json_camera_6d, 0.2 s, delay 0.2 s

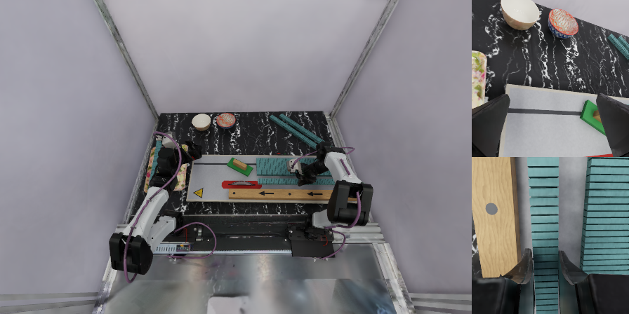R 305 115 968, -54 42 73, 1 -87 50, 27. L -213 -38 934, 17 -68 72, 89 -20 -40, 100. Camera 979, -2 -54 -84
{"right": {"position": [0.305, 0.115, 0.968], "rotation": [-0.845, -0.272, -0.461, 0.007, -0.866, 0.499], "gripper": 0.027}, "left": {"position": [-0.213, -0.038, 0.934], "rotation": [-0.414, -0.707, -0.573, 0.895, -0.202, -0.398], "gripper": 0.100}}

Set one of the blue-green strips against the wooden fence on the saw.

{"right": {"position": [0.304, 0.131, 0.996], "rotation": [-0.845, -0.274, -0.460, 0.015, -0.871, 0.490], "gripper": 0.012}, "left": {"position": [-0.213, -0.038, 0.934], "rotation": [-0.414, -0.707, -0.573, 0.895, -0.202, -0.398], "gripper": 0.100}}
